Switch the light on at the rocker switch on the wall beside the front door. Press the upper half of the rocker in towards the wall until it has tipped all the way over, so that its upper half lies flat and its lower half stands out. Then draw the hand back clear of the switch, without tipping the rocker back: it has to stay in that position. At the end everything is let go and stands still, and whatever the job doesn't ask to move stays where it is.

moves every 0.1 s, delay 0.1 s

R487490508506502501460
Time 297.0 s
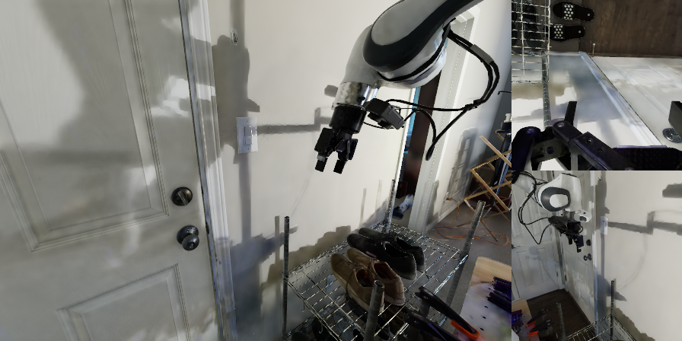C515 R547536365471596496422474443088e645442285

R475480517512504502460
R459468526518506503460
R450460533521507504460
R445457538522507504460
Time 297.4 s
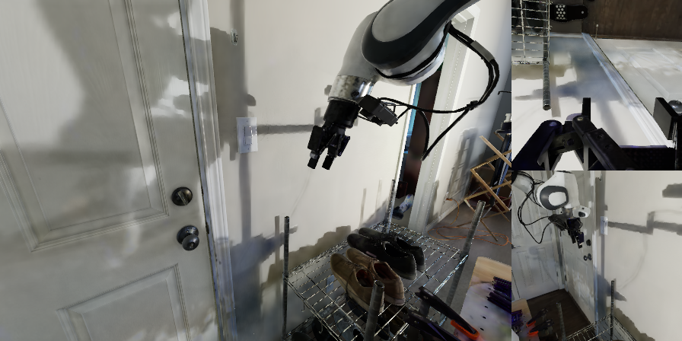C515 R535527372467593514421481442048e642442285

R444457541522508504460
R443457543522508503460
R442458544522508504467
R441457544522508504478
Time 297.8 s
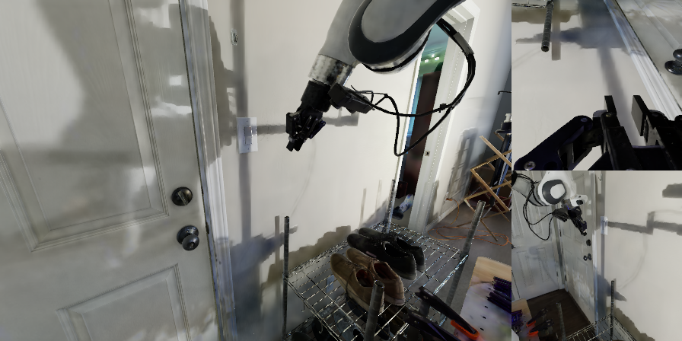C515 R521516381465587536418490444012e635441286

R440457544522508505488
R444459541520507505500
R447462538518507505500
R463474528512505504500
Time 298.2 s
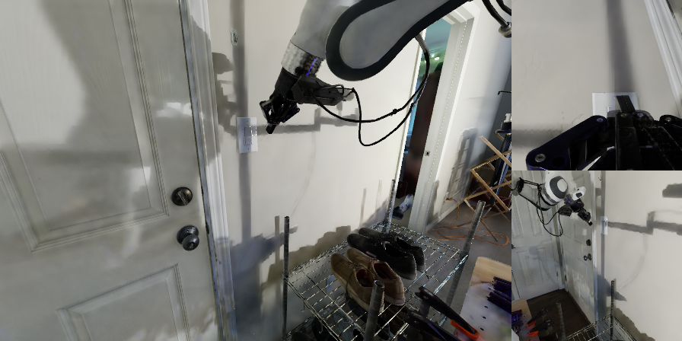C515 R506504391466575557414499449000e626441290

R477484519506503503500
R488491512502501502500
R494493509
R496494506
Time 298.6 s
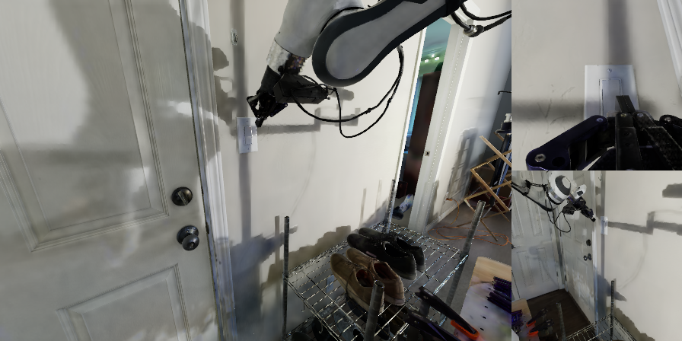C515 R501501395465572561413500450000e622441295

R497495505
R497497504
R498498503
hold
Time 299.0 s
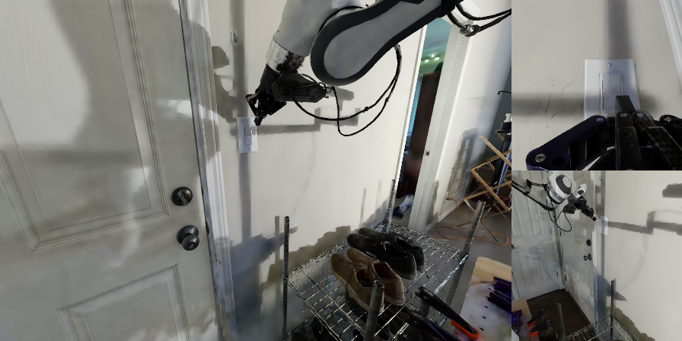C515 R500500396465571561413500451000e622441295

hold
hold
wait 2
R497509507
R493517515
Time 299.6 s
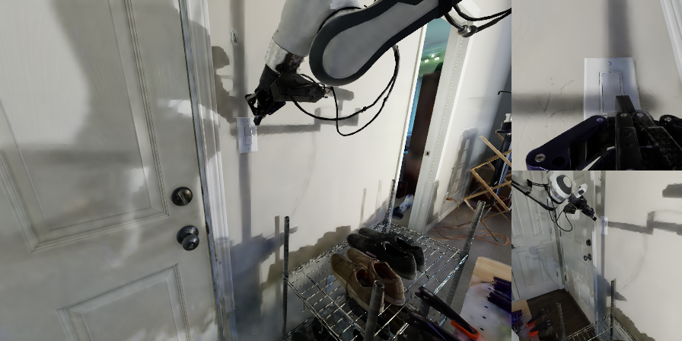C515 R500500396465571562413500451000e621441297

R492517515
R489517518
R487513519
R487510519
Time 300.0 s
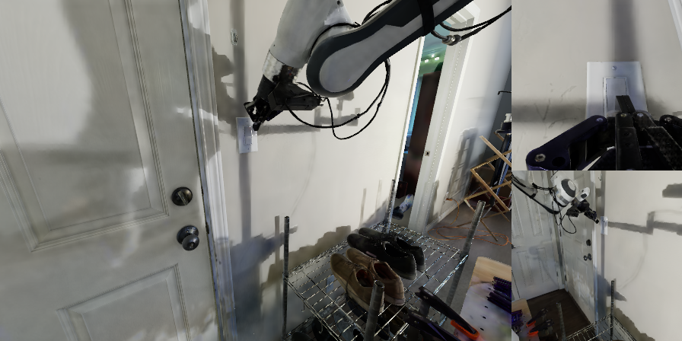C515 R498505401466571562413500451000e619441302

R488507515
R490505512
R490503510
R493501506
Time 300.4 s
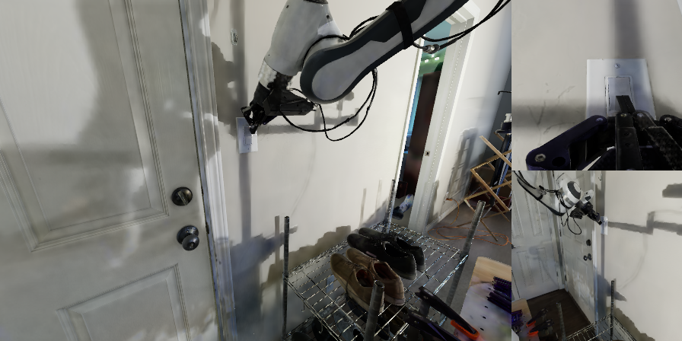C515 R496507406465571562413500451000e617442307

R494500505
R495500504
R496500504
R497501504
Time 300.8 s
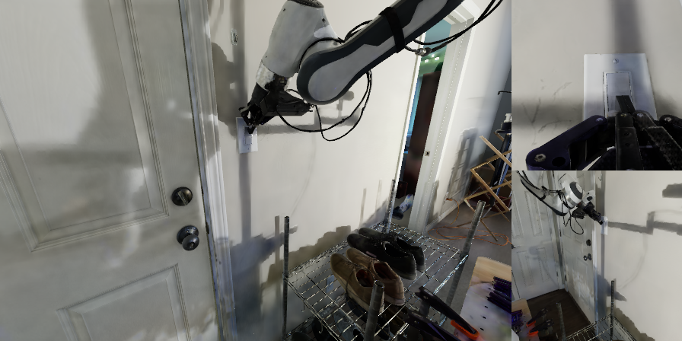C515 R494507408464570561413499451000e616442310

R498501504
R498501504
R498501504
R498501505
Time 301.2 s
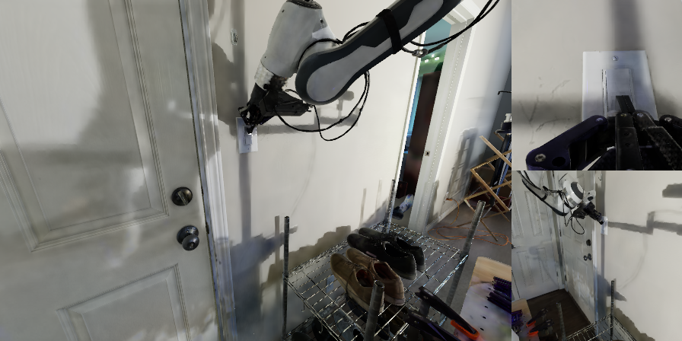C515 R494507408464570561413499450000e616442311

R497501506
R497501507
R497501507
R497501507
R497501507
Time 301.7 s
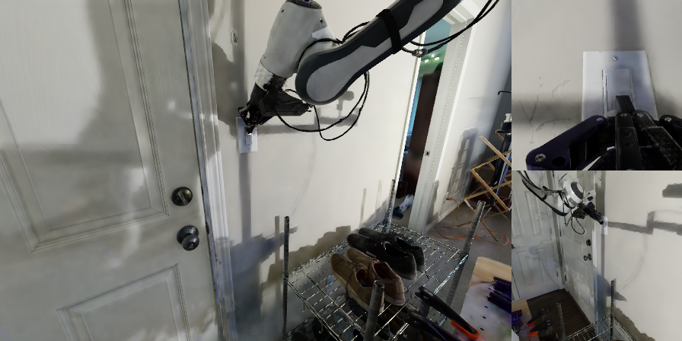C515 R494507408465570562413499451000e616442310

R497501507
R497501507
R497501507
R497501507
R497501507
R503498496
R509495485
R518481470500500499526
R528468456500500499526
R534459449501500498540
R539456448501501497540
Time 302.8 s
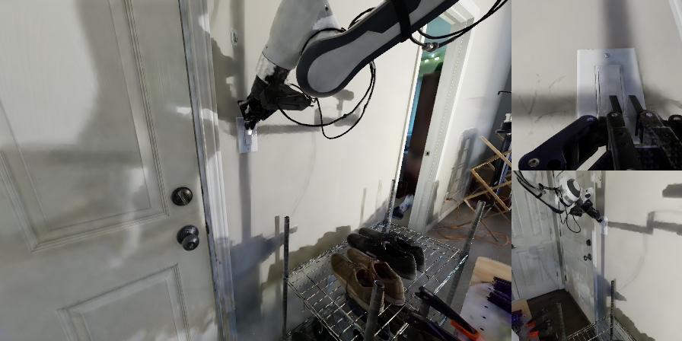C515 R495500401462570561413497450023e619441302

R538465457501501496540
R534475467500501496540
R526489480500500497540
R519499489499499497536
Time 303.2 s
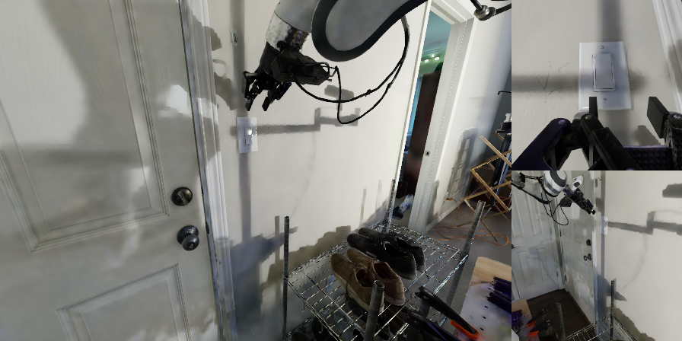C515 R501488391464569563413499452062e624441290

R515505494498499497526
R512507495498499498517
R510506494498499498507
R509504493498499498500
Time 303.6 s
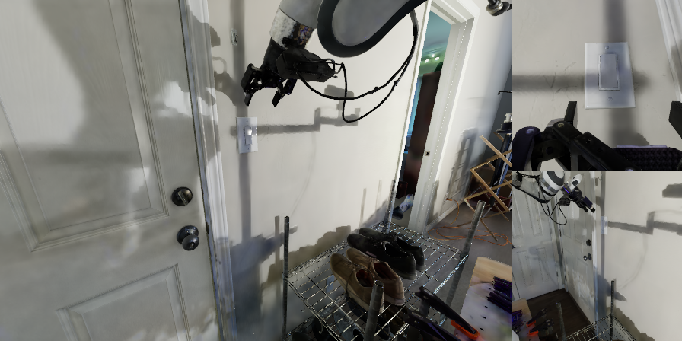C515 R503490391465570563413499451088e626441287

R508502493
R507500495
R504500497
R502500499
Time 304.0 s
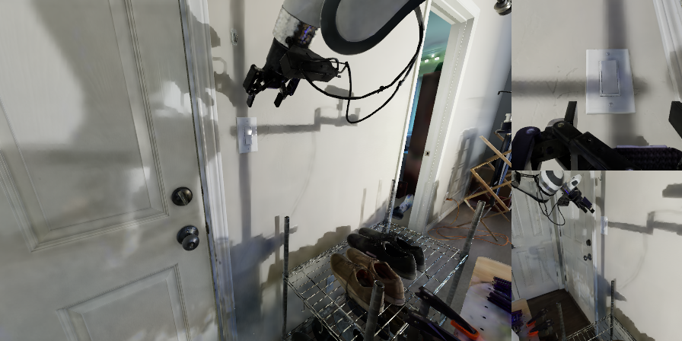C515 R505490389465571562413500451088e626441286

hold
hold
hold
hold
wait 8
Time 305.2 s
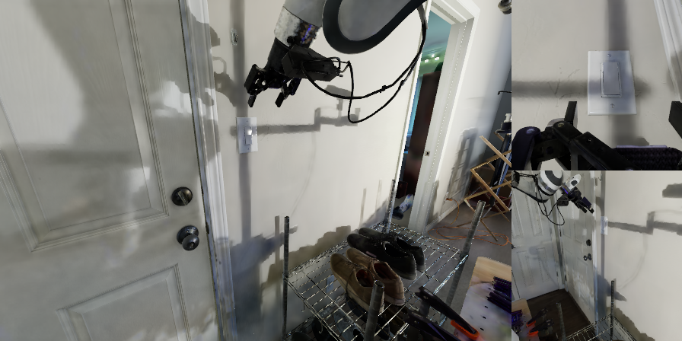C515 R505490389466571562413500451088e627441286

hold
hold
R499498500
hold
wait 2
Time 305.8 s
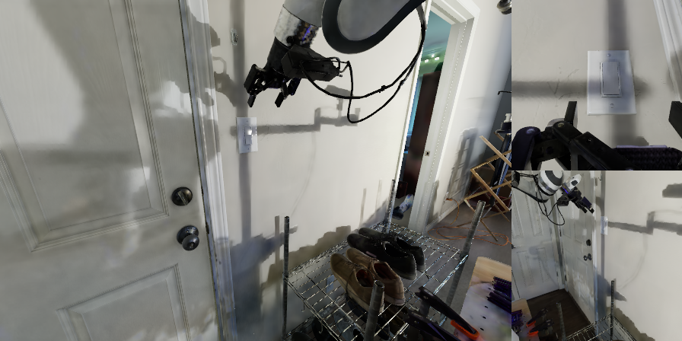C515 R505490389465571562413500451088e627441286

hold
hold
hold
hold
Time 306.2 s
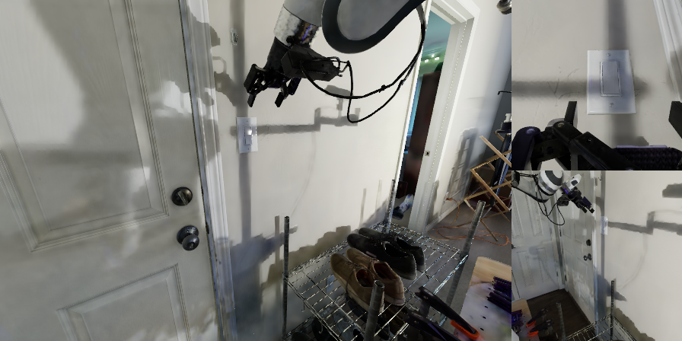C515 R505490389465571562413500451088e627441286

hold
hold
hold
hold
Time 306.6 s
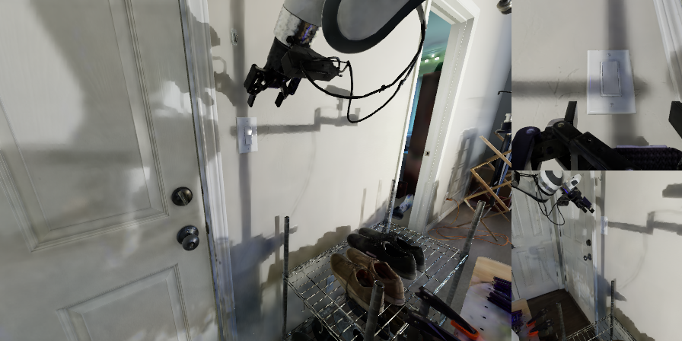C515 R505490389465571562413500451088e627441286

done
